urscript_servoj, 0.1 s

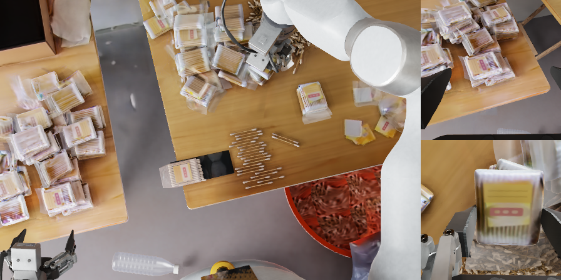R joints -142 -75 56 56 34 22 -47, 600 -219 66, 1 2 -100, 73 68 2, 61. L joints 121 -68 -70 -136 -27 29 28, 292 337 175, 77 -21 -60, -25 -97 1, 98. Camera 110 38 1265, 26 -6 -96, -23 -97 0
servoj([-2.4787, -1.3008, 0.9809, 0.9812, 0.5854, 0.3805, -0.8132]) # right
rq_move(97) # right
servoj([2.1113, -1.1930, -1.2223, -2.3819, -0.4786, 0.5004, 0.4886]) # left
rq_move(0) # left

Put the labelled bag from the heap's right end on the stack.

servoj([-2.3893, -1.2506, 0.9639, 1.0943, 0.5704, 0.3607, -0.8106]) # right
rq_move(143) # right
